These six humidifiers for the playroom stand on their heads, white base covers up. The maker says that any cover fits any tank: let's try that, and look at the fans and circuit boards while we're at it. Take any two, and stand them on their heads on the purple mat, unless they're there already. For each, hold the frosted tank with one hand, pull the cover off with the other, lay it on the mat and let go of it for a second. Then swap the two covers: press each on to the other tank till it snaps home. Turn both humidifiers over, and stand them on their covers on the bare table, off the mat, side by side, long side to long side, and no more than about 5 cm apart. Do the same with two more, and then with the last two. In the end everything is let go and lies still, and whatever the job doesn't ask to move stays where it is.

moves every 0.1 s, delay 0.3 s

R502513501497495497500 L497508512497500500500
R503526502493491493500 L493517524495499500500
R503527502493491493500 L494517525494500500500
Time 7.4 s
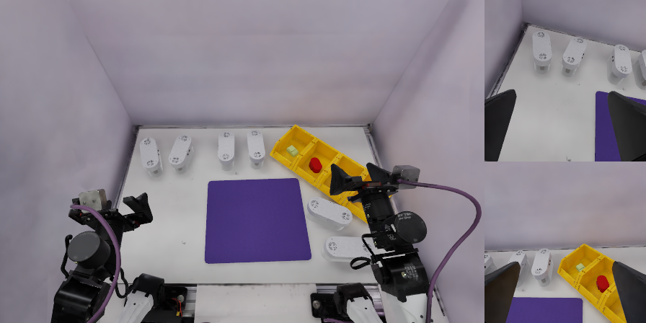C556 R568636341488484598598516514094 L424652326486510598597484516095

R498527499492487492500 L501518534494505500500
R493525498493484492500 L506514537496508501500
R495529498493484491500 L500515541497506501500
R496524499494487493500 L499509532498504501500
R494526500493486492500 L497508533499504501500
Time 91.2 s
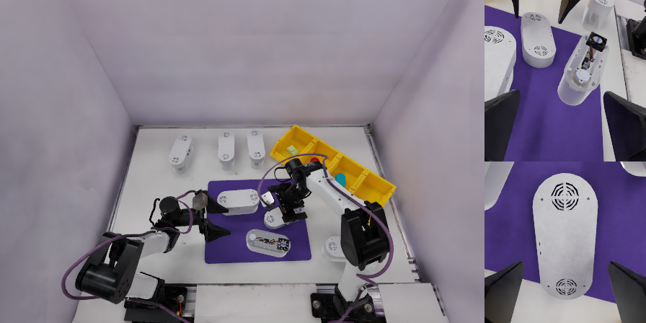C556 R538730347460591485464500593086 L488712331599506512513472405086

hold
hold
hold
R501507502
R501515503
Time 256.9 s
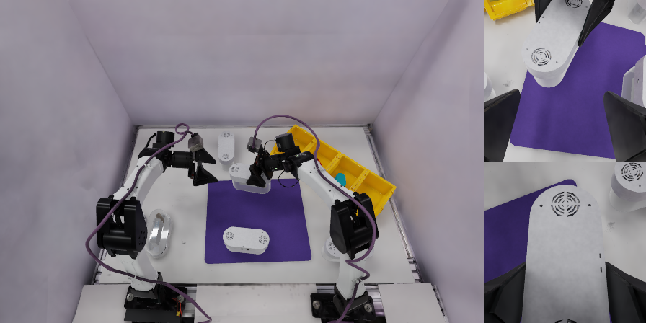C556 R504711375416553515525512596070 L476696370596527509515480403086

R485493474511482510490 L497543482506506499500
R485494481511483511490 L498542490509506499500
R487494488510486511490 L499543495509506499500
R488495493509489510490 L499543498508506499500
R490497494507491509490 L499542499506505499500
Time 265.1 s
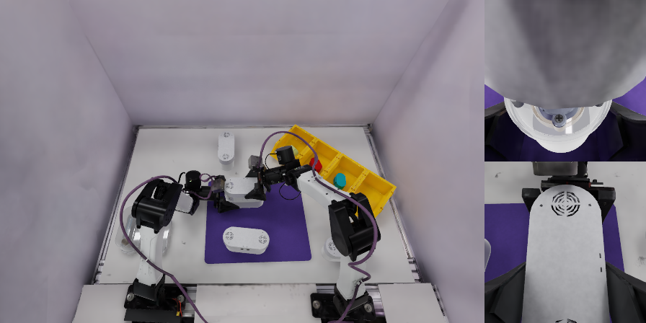C556 R500715364407535496496501600070 L496739363599511500501496400061

R501506500 L492519502493494505490
R501506500 L492519503493494505490
R501507500 L492519503493494505490
R501506500 L492519503493494505490
R501506500 L492519503493494505490
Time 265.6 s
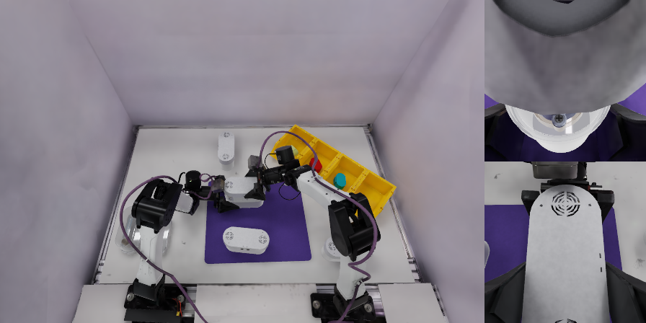C556 R500714364406535496496500600070 L496739363599511500501496400061

R501506500 L492519503493494505490
R501506500 L492519502493494505490
R501506500 L492519502493494505490
R501505500 L492519502493494505490
R501504500 L492519503493494505490
R501502500 L492519503493494505490
L492519502493494505490
L492519503493494505490
R512496499 L492519502493494505490
R523490499 L492519502493494505490
R530477501500503499490 L492519503493494505490
R534463503500505499490 L492519503493494505490
R530452504502506500490 L492519503493494505490
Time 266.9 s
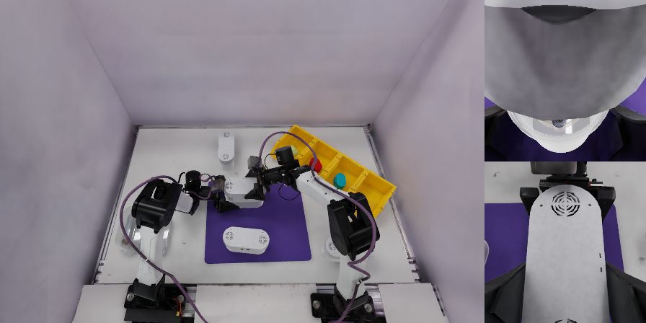C556 R500716364407536496496501600070 L496739363599511500501496400061

R527446513504507501490 L492519503493494505490
R526446524506507501490 L492519503493494505490
R528453531505508501490 L492519503493494505490
R536461527503509500490 L492519503493494505490
R542470519501509499490 L492519503493494505490
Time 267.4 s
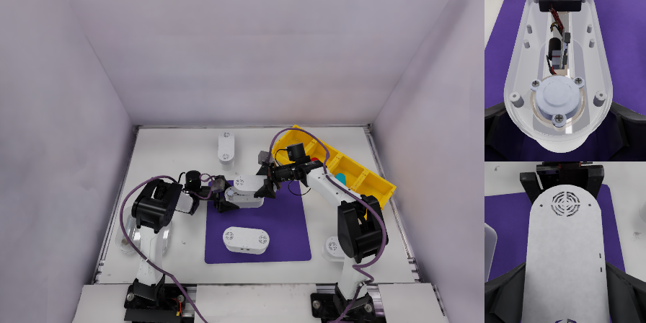C556 R510710366408539501503506600070 L496739363599511500501496400061

R542476511499509498490 L492519502493494505490
R544485504500509498490 L492519503493494505490
R545490498502509498490 L492519503493494505490
R540492494503508498490 L492519502493494505490
R530505492503508498490 L492519503493494505490
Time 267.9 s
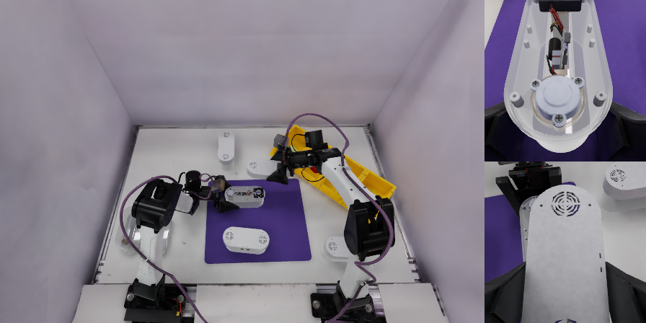C556 R523701376409539512515505599070 L496739363599511500501496400061

R518515494504508499490 L492519502493494505490
R511525497505508499490 L492519503493494505490
R508529503506509499490 L492519503493494505490
R506525509508511499490 L492519503493494505490
R505521512509511499490 L492519503493494505490
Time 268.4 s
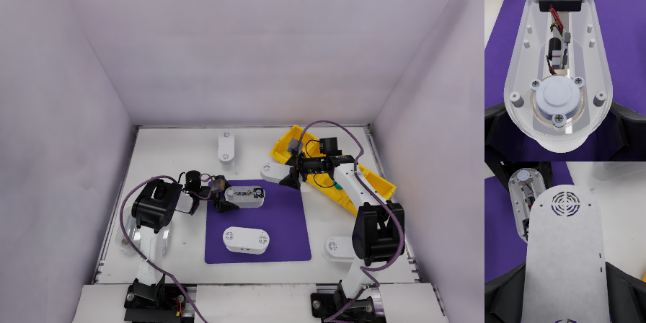C556 R534709373412543520525508596070 L496739363599511500501496400061

R503521513509511499490 L492519503493494505490
R502522515509511499490 L492519503493494505490
R501519515508509499490 L492519503493494505490
R500520513507508500490 L492519502493494505490
R500521512506507500490 L492519502493494505490
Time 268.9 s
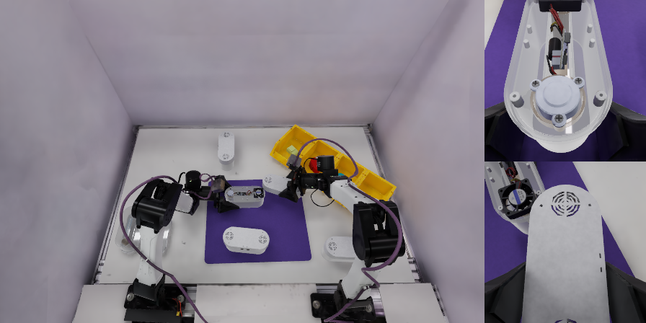C556 R536726371416546529537508593070 L496739363599511500501496400061

R501518510505505500490 L492519503493494505490
R500513509505504500490 L492519502493494505490
R499506509505502500490 L492519503493494505490
R499504507505501501490 L492519503493494505490
R499504506504501501490 L496506502497497502490
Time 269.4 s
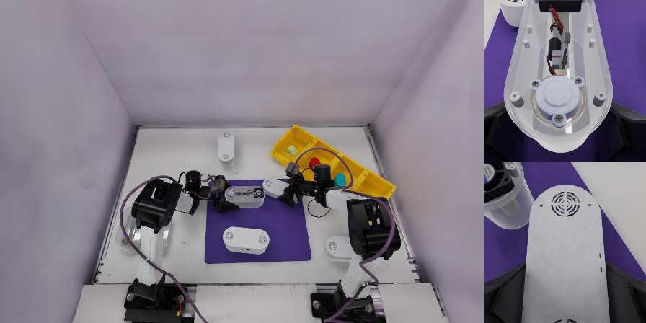C556 R537737373419546537544505590070 L496739363599511500501496400061

R500504505 L501493501502501500490
R500503503 L500494501
R500501504 L500494501
R500500503 L500495501502501500527
R500499503 L500495501502501500527
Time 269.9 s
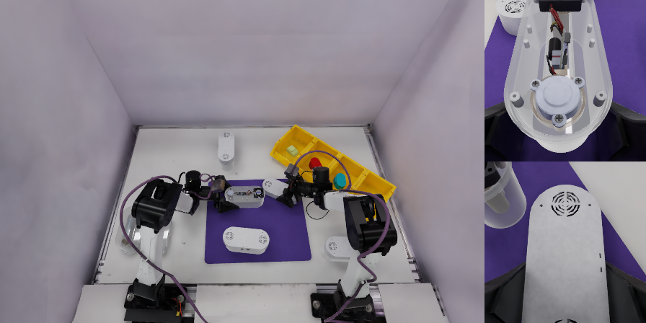C556 R536740374420545539545503589070 L496739363599511500501496400061

L500495501502501500525
L500493498502503499500
L501493497503504498500
L501493497503504498500
L501495497502504498500
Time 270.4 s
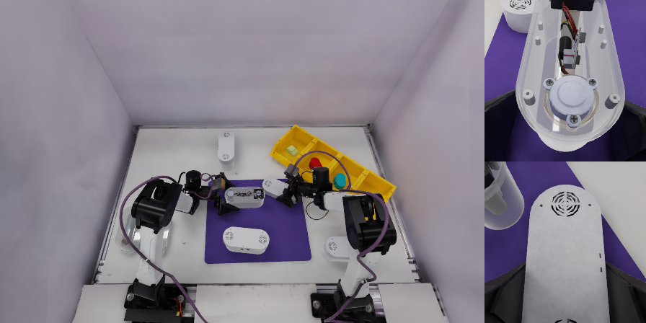C556 R536740374420544540545502589070 L496740364599513504504495400086

R500500500500500500514 L501496497502503499500
R500500500500500500513 L500496498501503499500
R500501499499500500513 L500497499
hold
hold
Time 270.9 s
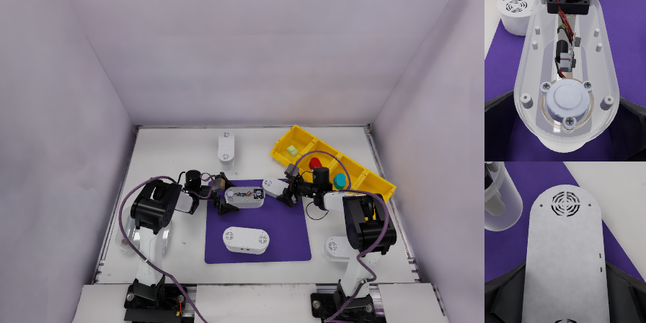C556 R536740375420544540546501589076 L496739364599512502502497400086

hold
hold
L492495501500499502500
L485489501500499505500
R500492499 L478483501500499507500
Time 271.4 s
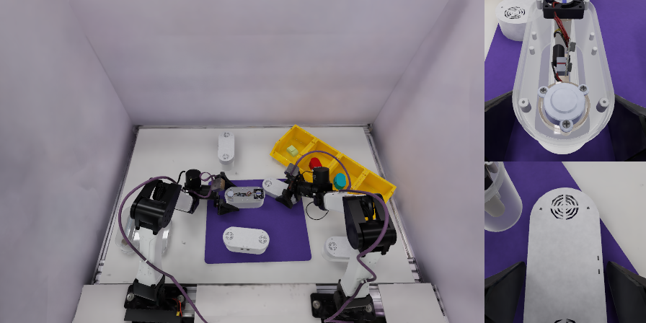C556 R536740375420544541546501589082 L496738363599511500500497400086

R500484499 L476481500500500508500
R500468500 L477488496498501508500
R499451503502499499500 L478497491496501508500
R499441505503499499500 L480502489494501508500
R496435503505497498508 L481500489495501508500
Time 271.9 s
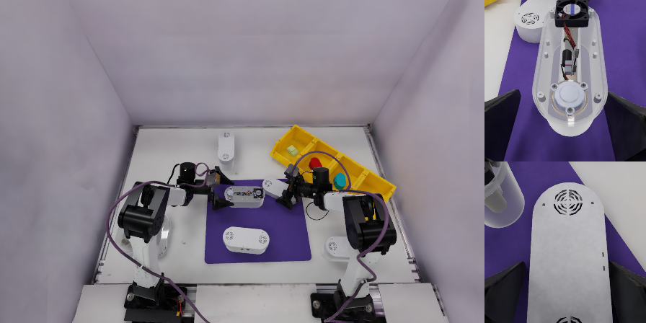C556 R537741373420545539546504589082 L490730366599516502502502400086

R493437496504495496508 L481496491495501508500
R490443489502494494506 L480494491496501508500
R485451479501493493500 L485484491496501507500
R482459471501493492500 L490475489496502506500
R480465465500493492500 L495467488496503504500
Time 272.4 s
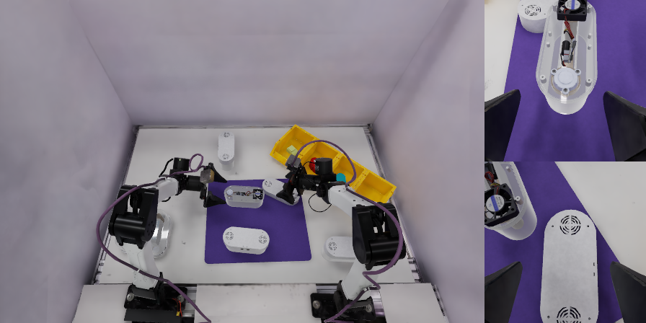C556 R535725373420547537544504590090 L483725366597523501501501400086

R478472463501493492500 L496465482496503504500
R478476464502494493500 L496467474495503503500
R478480465503494493500 L495471467494502503500
R479485463502495493500 L494485459494503503500
R480491460501495493500 L494497454494503503500
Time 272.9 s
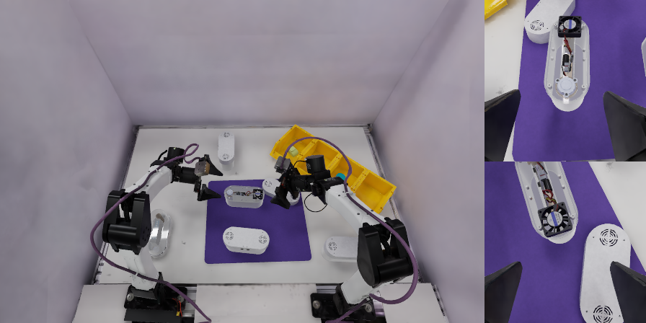C556 R527715361421554527535505593090 L480712365597526499498503400086

R480496459499496492500 L493510448494503502500
R480496460499496493500 L493525444492503502500
R480495461499497493500 L494531446493503502500
R481495461499497493500 L494532450494503502500
R490495474500499495500 L496526464495502502500
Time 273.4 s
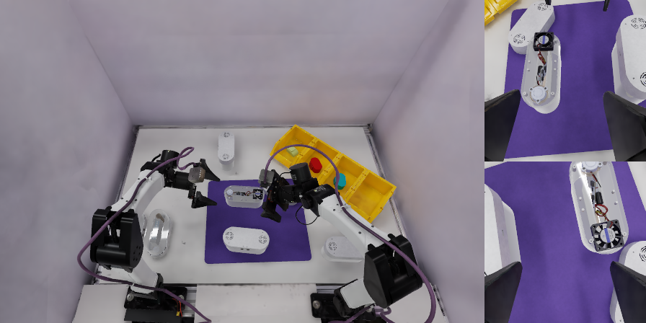C556 R516711346423561519525501597090 L478703351596527496495504400086

R490495474500499495500 L496526465496503502500
R490497474500500495500 L497527465496503501500
R487497471500499495500 L496531461496503501500
R486495472501498496500 L497528464496503501500
R492499481501500497500 L498526473497503501500
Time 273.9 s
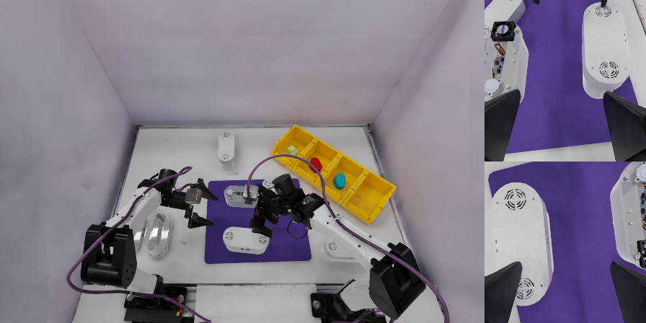C556 R508711333427567513519502598090 L477709337596528493492502400086

R496502489502501497500 L499525480497502501500
R498503492502501498500 L499526483497502501500
R498502494 L499524485496502501500
R497501496502500500500 L499521487497502501500
R496500498 L500521487496502501500
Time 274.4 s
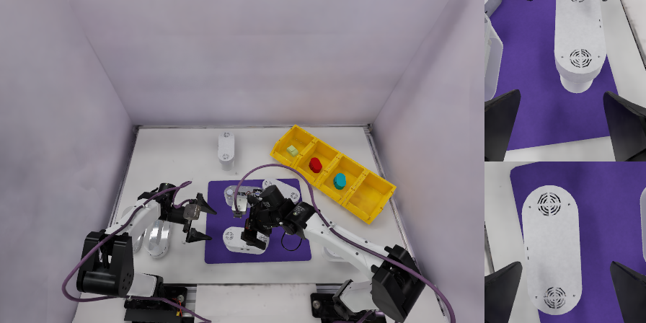C556 R503714323431572508514503599090 L475717327596528490490501401086

R495498499503499501500 L500523485495501501500
R494500498503499501500 L499523485494501501500
R495501498 L499522486494501501500
R496500500 L500518489494501501500
R497499503 L500517489493501502500
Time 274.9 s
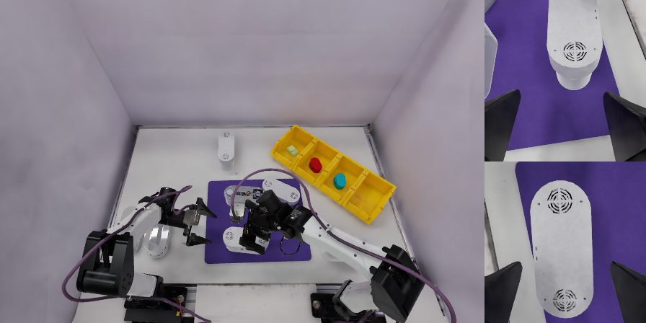C556 R503716321432573507514503599090 L475720325596528490489504401086

R497497505503501501500 L500516489493501502500
R497496504503501502500 L500515489492501502500
R497497504503501501500 L499516489492501502500
R497497503 L499516489492501502500
R498497502 L499514489493501502500
